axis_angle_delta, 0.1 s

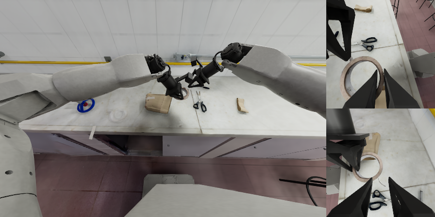R 586 -91 171, 10 64 -76, 99 -16 0, 39. L 513 -39 138, -11 -63 -77, -98 17 0, 15. Base. Head 0 52. Camera 159 60 497, 60 0 -80, 0 -100 0

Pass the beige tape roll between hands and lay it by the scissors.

right position: 0.3 -0.1 0.1; rotation: 0.12 -0.62 -0.77 0.7; gripper: 4.0
left position: 0.0 -0.1 0.1; rotation: -0.38 -0.72 -0.59 0.1; gripper: 1.0
base: 0.0 0.0 0.0
